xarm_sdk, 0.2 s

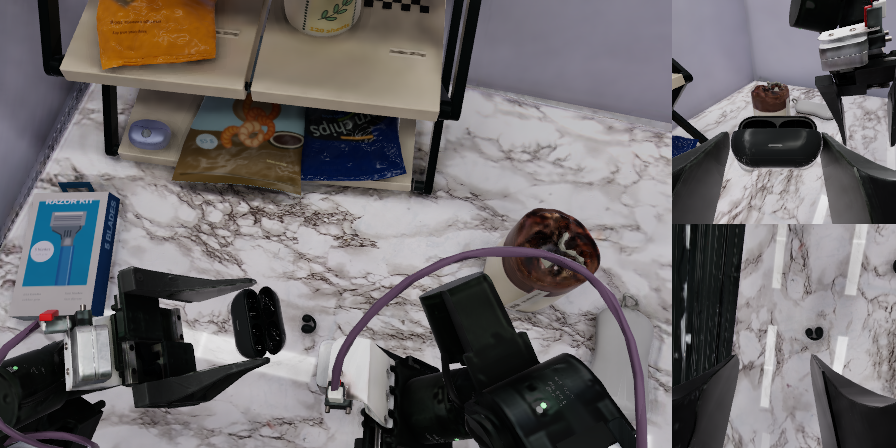R 193 -42 168, -24 64 -73, 97 16 -18, 57. L 248 108 254, 42 -84 34, -88 -46 -7, 69. Camera 156 -5 777, 38 10 -92, 25 -97 0
right.set_servo_cartesian([193.1, -41.8, 167.7, -166.1, -41.0, 90.0])
right.set_gripper_position(468)
left.set_servo_cartesian([247.8, 107.8, 254.0, -11.2, -69.8, 128.2])
left.set_gripper_position(564)

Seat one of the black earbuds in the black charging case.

right.set_servo_cartesian([210.9, -25.3, 157.1, -175.9, -50.5, 99.8])
right.set_gripper_position(473)
left.set_servo_cartesian([250.7, 105.9, 228.2, 2.5, -75.3, 113.7])
left.set_gripper_position(232)
